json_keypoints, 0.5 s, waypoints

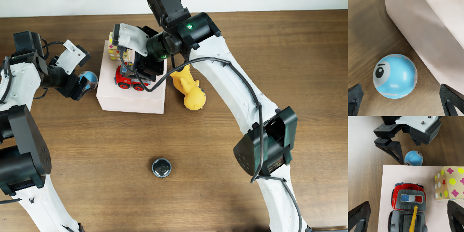R 442 119 216, 12 70 -70, 99 -10 7, 76. L 473 278 74, 37 -41 -83, -66 -74 7, 82. Camera 21 36 895, 37 -3 -93, -4 -100 1
{"right": {"points": [428.2, 34.7, 300.4, 394.6, 123.4, 212.7, 489.5, 114.2, 219.1]}, "left": {"points": [428.4, 327.3, 173.9, 439.1, 240.6, 77.3, 506.6, 316.2, 70.3]}}

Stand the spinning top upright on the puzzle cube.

{"right": {"points": [429.2, 34.0, 307.4, 396.7, 124.3, 220.7, 492.3, 114.5, 228.3]}, "left": {"points": [431.2, 326.6, 199.2, 448.0, 241.9, 101.4, 515.4, 318.6, 99.9]}}
